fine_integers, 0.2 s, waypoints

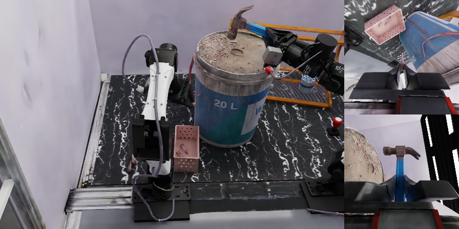R 234 -35 487, 64 74 21, -7 -22 97, 25. L 170 203 271, 33 -29 -90, 84 -35 42, 14. Camera -738 297 997, 76 -3 -65, -4 -100 0
23357,-3511,48712,6715,15818,20275,2465,17025,20291,27113,22690,14677,1714,1404

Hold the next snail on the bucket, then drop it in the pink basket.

23257,-3603,48902,6691,15787,20324,0,18894,20841,18668,23505,17084,735,0
